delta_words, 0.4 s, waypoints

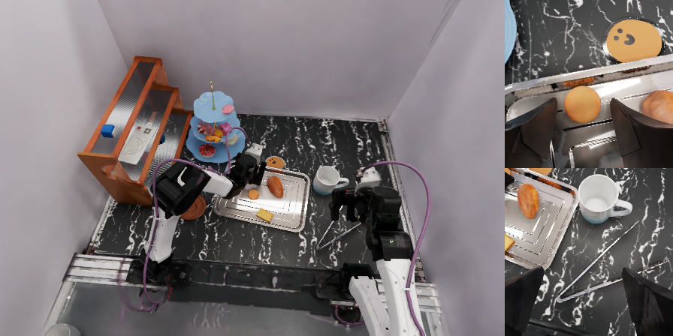R 308 766 392, -12 53 84, 99 0 15, 91. L 23 952 624, 32 51 80, 93 0 -37, 65. Camera 973, 2 83 56, 100 -2 0

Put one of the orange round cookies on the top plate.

R right 0 tipaway 0 open 1 L left 2 down 2 away 1 cw 1 tipleft 1 close 11
